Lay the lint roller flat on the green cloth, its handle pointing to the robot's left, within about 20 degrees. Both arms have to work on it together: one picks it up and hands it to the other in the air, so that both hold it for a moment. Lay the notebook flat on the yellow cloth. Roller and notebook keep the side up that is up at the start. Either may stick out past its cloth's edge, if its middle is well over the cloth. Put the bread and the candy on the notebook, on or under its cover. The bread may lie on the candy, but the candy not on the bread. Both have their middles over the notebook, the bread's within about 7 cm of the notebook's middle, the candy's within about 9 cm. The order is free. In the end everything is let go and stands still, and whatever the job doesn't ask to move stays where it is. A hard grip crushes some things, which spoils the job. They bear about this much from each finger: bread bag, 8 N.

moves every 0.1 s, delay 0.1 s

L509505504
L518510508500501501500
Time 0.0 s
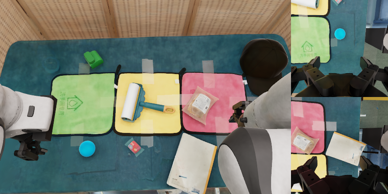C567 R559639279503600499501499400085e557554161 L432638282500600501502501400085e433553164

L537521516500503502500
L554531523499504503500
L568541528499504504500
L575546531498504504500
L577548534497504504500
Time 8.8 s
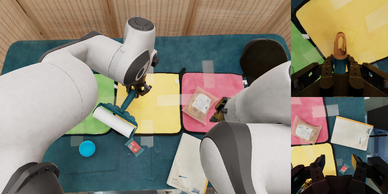C567 R540643287488599505482502402054e558551168 L483685333490598484592503461027e448564247

R418528541502524517500 L466486491497451497490
R418527541503525517500 L466487492497450497490
R418527541504525516500 L467487492498450497490
R417527541505525516500 L469487493499452497490
R416527541506525515500 L471488494499453497490
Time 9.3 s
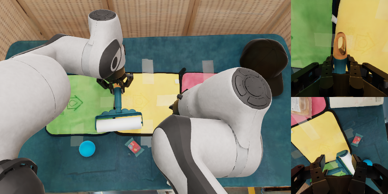C567 R513651299471594517456502410054e556548182 L470683334500598480599503516027e444562245

R417528541507524515500 L477489494500459496490
R417529542508524514500 L481490494500464496490
R424532541507521513500 L487491493500472496490
R431535540506519511500 L492492493500478496490
R446541537503514508500 L499492493500486496490
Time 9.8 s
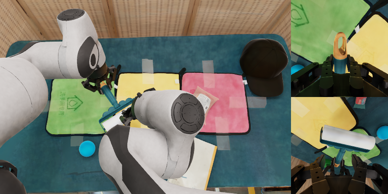C567 R482659312462584539431502428054e548548205 L458681335509598484580503560027e441560242

R459545536501510505500 L503493492500491496490
R469547533500506503500 L506493492500495496490
R475546532500504502500 L506494493500497496490
R479540527 L506494493500498496490
R483534523 L506494493500498496490
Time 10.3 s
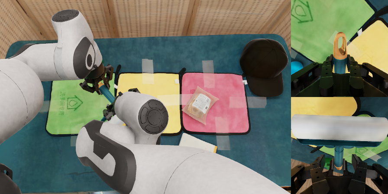C567 R470673320463583542426501433054e540554226 L458681335511598484576502566027e440559241

R488523518 L505495494500499496490
R492514512 L503496495
R495507508 L502498497
R496503505
R497502504
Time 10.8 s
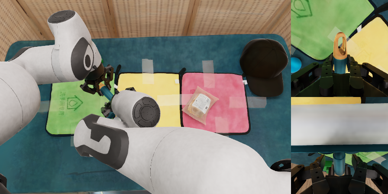C567 R468678324463582542425500434054e537558234 L459679333514598485574500567027e440558240

R498503503
R498503503
R499504502
R499503502
hold
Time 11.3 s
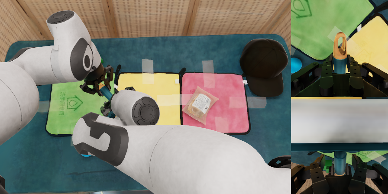C567 R467679325462582543425500434054e537558235 L459679333514598485575499566027e439558239

hold
L500501502
L500501502
L500501502
L500501502
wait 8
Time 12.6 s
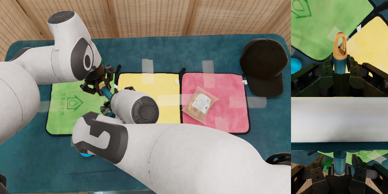C567 R467679325462582543425500434054e537559236 L459679333514598485575499566027e439558240

hold
hold
hold
R501499499500500500460
R501499499500500500460
R501499499500500500460
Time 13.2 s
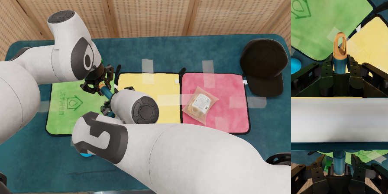C567 R467679325462582543425500434041e537559236 L459679334514598485575499566027e439558240

R501500499500500500460
R501500498499500500468
R502501499499500500477 L499500498
R502501499499500500477
R502501499499500500477 L499500498
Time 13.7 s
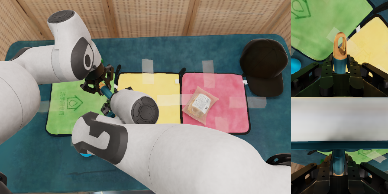C567 R467679325462582543425500434023e537559235 L459679334514598485575499566027e439558240

R502501499
R502501499
R502501499
R502501499
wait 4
L499499500500500501540
L499499500500500501540
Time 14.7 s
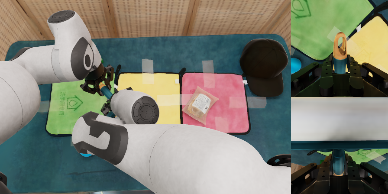C567 R467679325462582542425500434023e537559235 L459679333514598484575500566027e439558240

L499499500500500501540
L499499500500500501540
R494496500 L498489502500500501540
R493496500 L496478504500500501531
R493496500 L492458507500500501522
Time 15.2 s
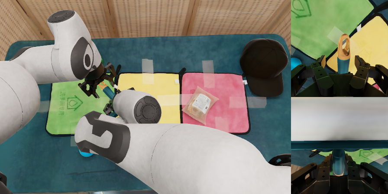C567 R469680325463583542425500434023e537559235 L459678333514598484575500566072e439557239

R493497500 L488442510501500501513
R484499503501493501490 L472442507
R475502506501487501490 L459448503503500503500
R457506512500476501490 L438468496503500504500
R445512520500467500490 L425485490504501505500
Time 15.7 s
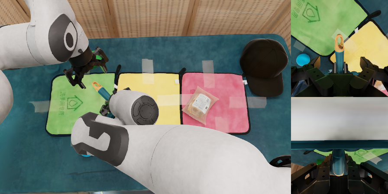C567 R463678323458582538433500426023e538560237 L449659336514598486574499567085e436554233

R432518528500460501490 L419497486504501505500
R424523532501455501490 L419504482504502504500
R422530535501455502490 L430504483505502504500
R423535536501456502490 L441503485505502503500
R440548533500467502490 L457502489505502503500
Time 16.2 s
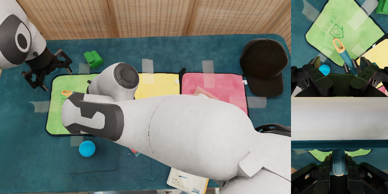C567 R440680326446583512477500403023e536567247 L422658332510599488574501568085e431552228

R455558529501477502490 L469502492504502503500
R472566522501487502490 L484502495504503503500
R484568516501493501490 L493502497503503502500
R491559513501497501490 L499502498503503502500
R494547514 L500502499503502502500
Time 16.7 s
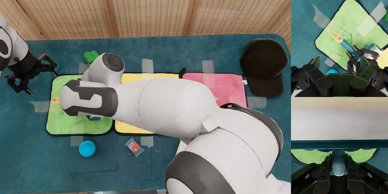C567 R427699329443582496503498400023e531585261 L412658329509599490574500568085e429551226

R495530515 L500502499503502502500
R495519514503501500490 L500502499503502502500
R496512513503501500490
R497510512503501500490 L501500499
R498510511503501500490
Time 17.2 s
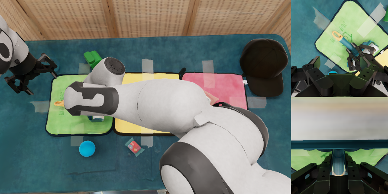C567 R426704331443582496504497400023e530591264 L411659329507599492575500567085e429551225

R499512510503501499490
R499512509
R498510506
R498506504
R500503503
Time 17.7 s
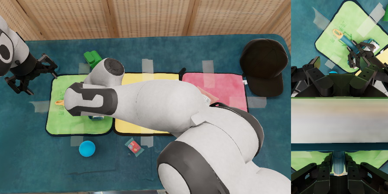C567 R426706333443582498504500400023e529593265 L412658329507600493575500566085e429550224

R501502501
R502502500
R502502500
R502502500500501500540 L500501501499500500460
R502502500500501500540 L500501501499500500460
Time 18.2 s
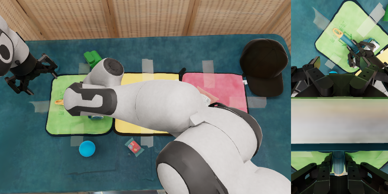C567 R425706333443582498504500400023e529594265 L412658329507600493575500566083e429550224

R502502500499501500540 L500501501499500500460
R501500498499500500540 L500501501499500500469
R505488498499500500540 L500501501499500500478
R511477497499500500534 L500501501499500500487
R525460497499499500525 L509503494501503498500
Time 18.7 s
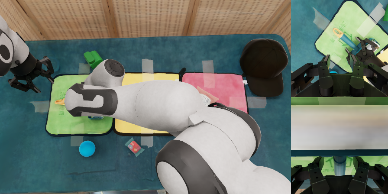C567 R426707334443582499502501400068e530593265 L412658329507599492575500566040e429550224

R539444495498498500516 L517505488503505496500
R559438489496493497507 L535510474507510492500
R574437482494487494500 L551513462510514488500
R587446476493480489500 L566515449512517484500
R593456473493475487500 L572514440514519482500
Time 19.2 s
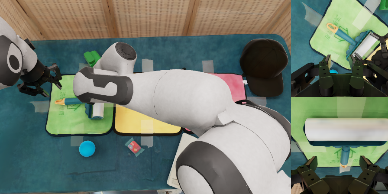C567 R443690339446584494508499400084e538582262 L423664323513599496583491555040e430549219

R595466472494472485500 L574514436514520480500
R594472473494471484500 L573514434514520480500
R593478474494471484500 L571515434512520480500
R591481476495471484500 L570516436511519480500
R590485479495471484500 L570517438510519479500
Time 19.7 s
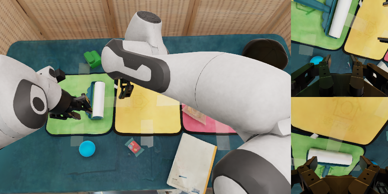C567 R478682335470592476538489408084e548572256 L451671302537593500589464528040e431546206

R589488481496471485500 L569518440509519479500
R589493482496472485500 L567520442508520479500
R589496482497472485500 L565520443507520479500
R589500481497473485500 L564521445505520479500
R589502479498473485500 L564523446503520479500
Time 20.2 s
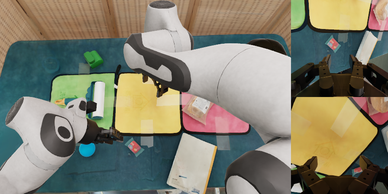C567 R508682336497596471560479423084e552569254 L476679283558582495582442502040e431546203

R587505477498474485500 L563524448500519479500
R584506475499475486500 L562526451499519480500
R573505476500479488500 L555525458498517483500
R564505478501481490500 L550524465498515485500
R548502479501485493500 L541519478498511488500
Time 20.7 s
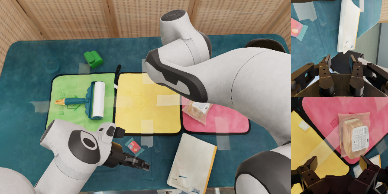C567 R538687335524594476573466441084e554567252 L498686263572565477563424483040e438547212

R537500480500488496500 L533515486498508490500
R522497481499492498500 L522509495499504493500
R513494483499494500500 L514505501500501495500
R507493485499496501500 L510502504500499497500
R505493485499497501500 L508499504500498497500
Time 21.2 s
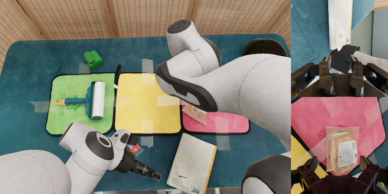C567 R549689334532593480577462448084e556565250 L506691257574559468555419478040e445550221

R505493486498498501500 L507498503500497498500
R505493486498498501500 L507498503500497498500
R504494487 L505499502
R503496489 L503500501
R500498493
